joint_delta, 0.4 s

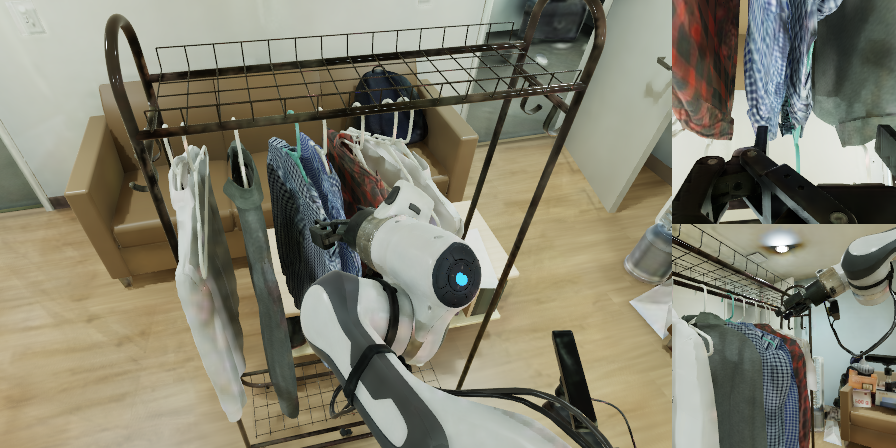R joints 18 -18 -14 -125 24 168 -29, 655 27 895, 86 19 -48, -21 98 0, 79. Camera 98 157 1426, 71 -16 -69, -22 -98 0

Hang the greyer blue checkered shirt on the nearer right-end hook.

R461615527624430397584462
